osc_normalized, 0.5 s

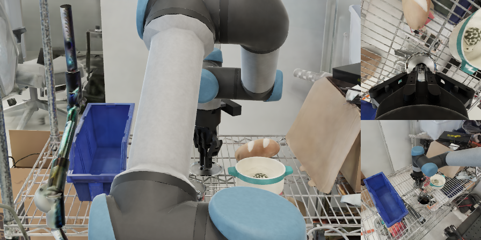R 780 59 34, 0 0 -100, -87 -49 0, 16. Camera -595 68 665, 94 4 -35, 4 -100 0

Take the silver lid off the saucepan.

[-0.001, 0.000, -0.014, -0.002, 0.003, 0.008, 0.21]
